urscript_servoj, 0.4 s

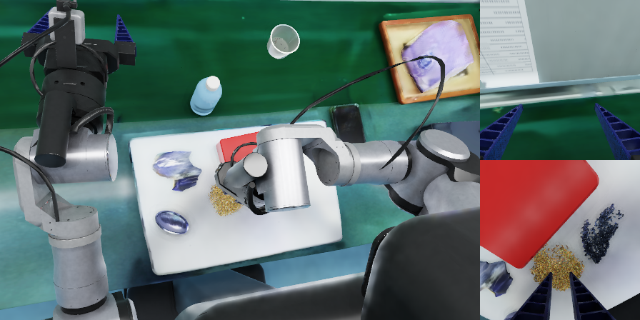R joints -52 -28 67 -114 -51 95 39, 210 -25 23, 0 -1 -100, -65 -76 1, 25. L joints -9 8 6 -114 18 43 98, 532 227 176, 94 -13 -30, -13 -99 3, 103. Camera 168 185 850, 13 -27 -95, -13 -96 26
servoj([-0.9120, -0.4890, 1.1619, -1.9858, -0.8885, 1.6627, 0.6761]) # right
rq_move(192) # right
servoj([-0.1508, 0.1368, 0.1092, -1.9877, 0.3142, 0.7505, 1.7078]) # left
rq_move(0) # left

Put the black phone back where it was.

servoj([-0.9392, -0.7384, 1.1594, -2.2158, -1.0034, 1.6289, 0.5950]) # right
rq_move(15) # right
